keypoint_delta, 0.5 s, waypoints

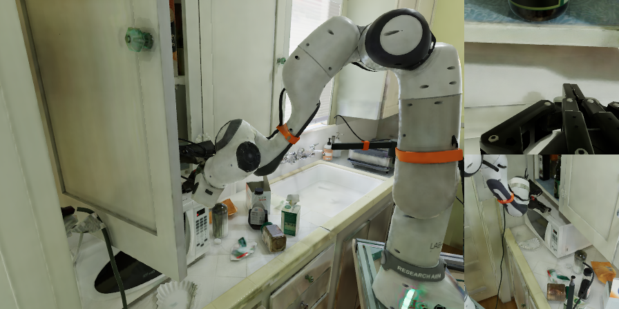R -163 369 781, -60 54 60, 71 2 70, 0. Camera 684, 0 30 95, 100 0 0

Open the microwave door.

R508509506504510496504509496
